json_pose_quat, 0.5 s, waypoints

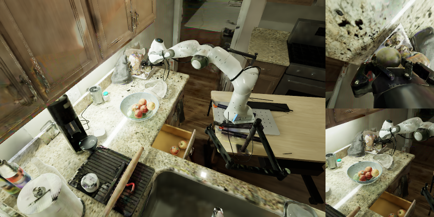R 754 -468 77, 38 -19 -91, 84 48 25, 82. Camera 439 1014 1027, 8 -71 -70, -99 -11 0
{"arm": {"position": [0.754, -0.468, 0.077], "rotation": [0.216, 0.511, 0.832, 0.019], "gripper": 0.082}}

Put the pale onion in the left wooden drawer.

{"arm": {"position": [0.684, -0.387, 0.203], "rotation": [0.209, 0.478, 0.853, 0.017], "gripper": 0.042}}
